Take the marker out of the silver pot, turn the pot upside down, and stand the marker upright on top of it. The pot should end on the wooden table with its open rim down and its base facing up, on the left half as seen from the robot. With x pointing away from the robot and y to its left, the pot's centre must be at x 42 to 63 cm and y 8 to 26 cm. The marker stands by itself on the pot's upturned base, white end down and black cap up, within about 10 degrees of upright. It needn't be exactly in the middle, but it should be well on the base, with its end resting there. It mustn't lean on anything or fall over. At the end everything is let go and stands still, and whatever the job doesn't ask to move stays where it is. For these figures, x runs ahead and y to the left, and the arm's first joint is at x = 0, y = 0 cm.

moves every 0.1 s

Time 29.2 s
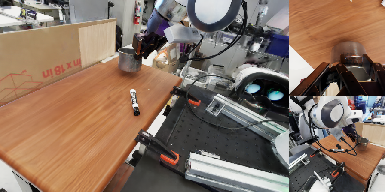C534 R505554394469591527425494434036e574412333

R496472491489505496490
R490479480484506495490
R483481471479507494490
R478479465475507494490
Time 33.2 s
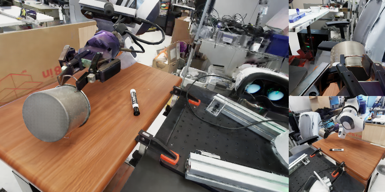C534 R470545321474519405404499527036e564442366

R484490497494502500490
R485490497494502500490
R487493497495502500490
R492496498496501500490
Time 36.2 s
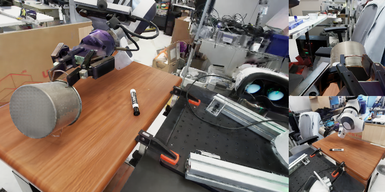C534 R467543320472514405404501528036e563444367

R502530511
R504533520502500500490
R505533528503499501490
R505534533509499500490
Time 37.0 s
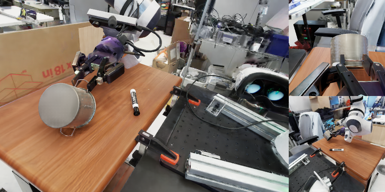C534 R471556336471530409405501530036e564445368

R504545522526498493490
R504539514522498493490
R504535509520498494490
R505531507518498494490
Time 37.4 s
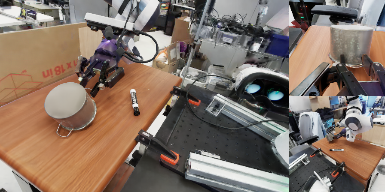C534 R472564340473547416405500531036e562443365

R505528506516497494490
R505524505514497495490
R504521504512498496490
R504521503511498496490
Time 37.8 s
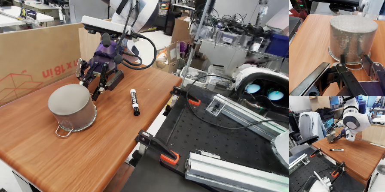C534 R472568342475556421405500530035e560441362

R505521503511498496490
R504521502511498496490
R504519502510498496490
R504517501509498496490
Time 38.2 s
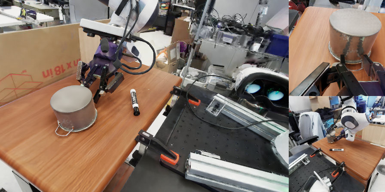C534 R472571342476561425405500531035e559440360

R503515501507498497490
R503513501506498498490
R503512501505498498490
R503512501505498498490
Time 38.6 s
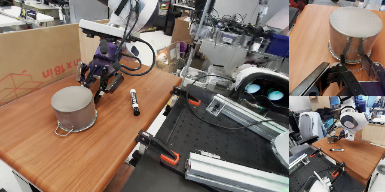C534 R472572342476563426405500531035e559439360

R503512501505498498490
R503510500504498498490
R502508500503498499490
R502506500
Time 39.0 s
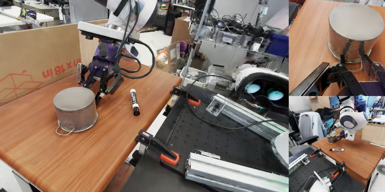C534 R473573342478566428404500529035e558439359

R502505500
R502504499
R502503499
R501502499
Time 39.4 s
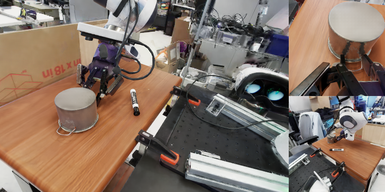C534 R473574342479567428404500529035e558439358

R501502499499500500526
R501502499499500500526
R501502499499500500526
R498499500499501500517
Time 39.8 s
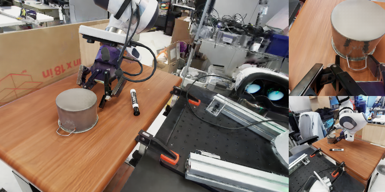C534 R475575342480567429404501528056e558439359

R494497501499501501508
R494495501
R494495501
R494495501
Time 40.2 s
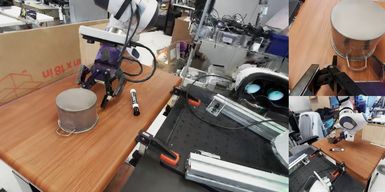C534 R474575342480567429404501528061e558440359

R495496500
R496496499
R497497498
R499498498
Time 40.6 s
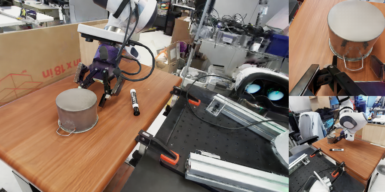C534 R473575342479567429404501529061e558439359

R501490504
R503482509
R510468516503498500500
R518457523507496499500
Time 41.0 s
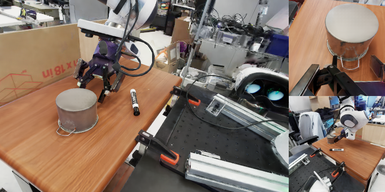C534 R472571345478567429404500529061e559437358

R528463519515493498500
R537475513521490497500
R543488504525488496500
R544498501528488496500
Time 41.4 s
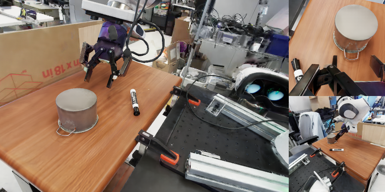C534 R478563350484578440402496521061e563428351

R543502500529487496500
R543501501529487496500
R542500503529488497500
R541498505529488497500
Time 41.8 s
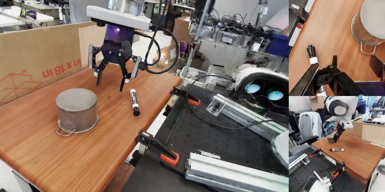C534 R487565349492592461400495508061e565420341

R541497505529488498500
R540497505528488498500
R531496503521491499500
R528495502518492499500
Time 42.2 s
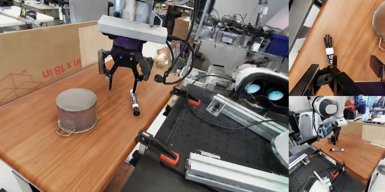C534 R495566350497599483400497497061e568415332

R525495504517492499500
R523496505516493499500
R519496502513494500500
R517496501511494500500
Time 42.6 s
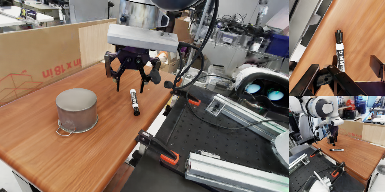C534 R500566351500600497400499491061e570413328

R515496501510494501500
R515496501511494501500
R513496501509495501500
R512496499507496500500
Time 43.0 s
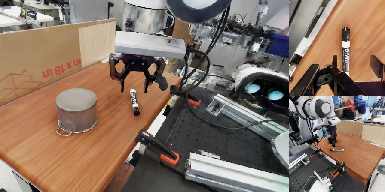C534 R503566352500600506401501488061e570412325

R510496499506496500500
R508496500505496501500
R506496499503497501500
R506496499502497501500
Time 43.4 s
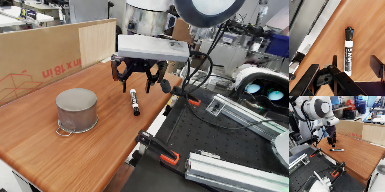C534 R504566352500600509401502486061e571411324

R505496499502498501500
R504496499502498501500
R504497499
R503498498
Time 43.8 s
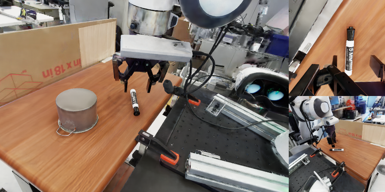C534 R505565352500599511401501485061e572411324

R502498499
R500499500
hold
hold
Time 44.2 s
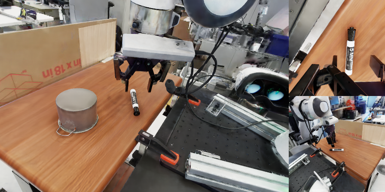C534 R505565352499599511401501485061e573410323

hold
hold
hold
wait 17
R501508500
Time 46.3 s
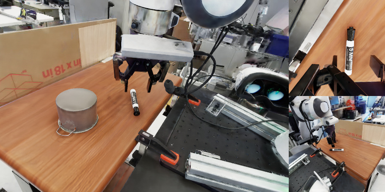C534 R505565352499599511401501485061e572411324

R501516499
R501522500
R499524500
R498523500
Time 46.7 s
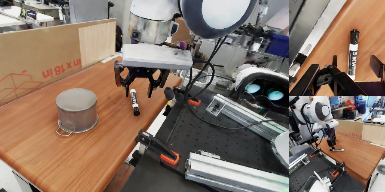C534 R506570352500599511401502485061e568413325

R496519500499501501500
R496513500
R496510500
R497509501
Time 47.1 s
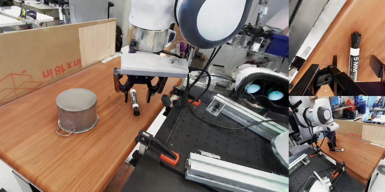C534 R506574352500600510401502486061e564415327

R497509501
R498508500
R497507500
R497506500
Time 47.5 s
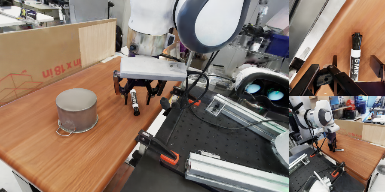C534 R506577352500600510401502486061e562417328

R497504500
R498502500
R498501499
R498500499
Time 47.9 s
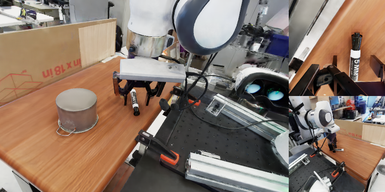C534 R505577352500600510401501486061e561417328

hold
hold
hold
hold
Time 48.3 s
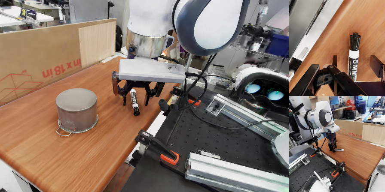C534 R505577352499599510401501486061e561417327

hold
R501500500500500500460
R501500500500500500460
R501500500500500500460
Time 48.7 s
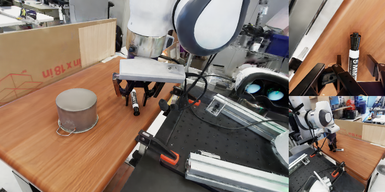C534 R505577352499599510401501486043e561417327

R501500499500500500460
R501500499500500500463
R501500499500500500472
R501500499500500500482
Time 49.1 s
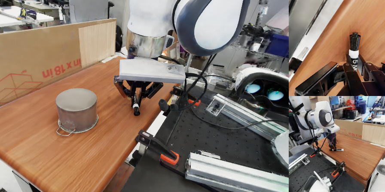C534 R505577352499599510401501486015e561417327

R501500500500500500485
R501500500500500500485
R501500500500500500485
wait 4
R501490499496501500490
R501480499493501500490
R500462498486502501490
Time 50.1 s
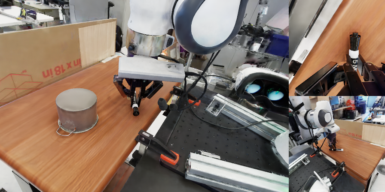C534 R504576351499600506401499488015e563416329

R500447499480503501490
R496442499477503501490
R493444497476502502490
R486452492475501503490
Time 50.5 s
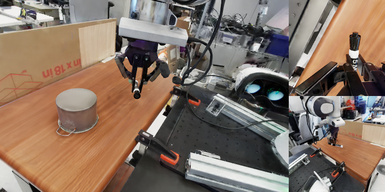C534 R504563351498599485400497496015e575411330

R481460486473501504490
R477465484472501504490
R474468484472502505490
R472468485471503506490
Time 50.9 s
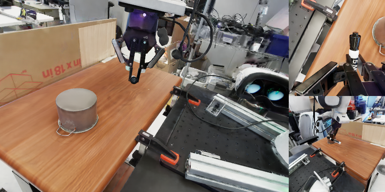C534 R501553347496592462400496502015e578410331

R470469485471503506490
R469469485470503507490
R467469486470503507490
R466468486470504507490
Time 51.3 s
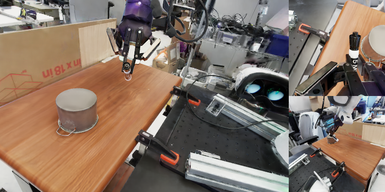C534 R496546344491579440400496509015e577413337

R466467486470504508490
R465466486470504508490
R465465487470504509490
R464467487470505509490
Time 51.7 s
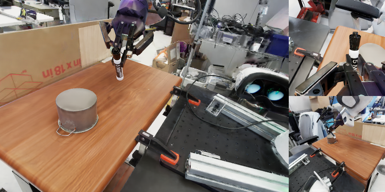C534 R490540340486561422401498516015e575418345

R462470487470505509490
R460475486469506509490
R457479485469506509490
R454485485470506509490
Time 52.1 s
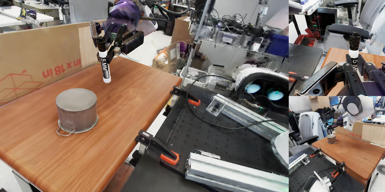C534 R483536334480539410403501522015e571425355

R455489487472506509490
R459490491476505508490
R465492495481504508490
R471493500485504507490e489530519
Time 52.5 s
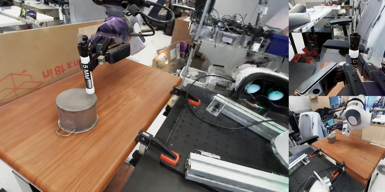C534 R475539330476521405403504526015e567436363

R475492502489504507490
R478491503491503507490
R482489503493502507490
R484490503495502507490
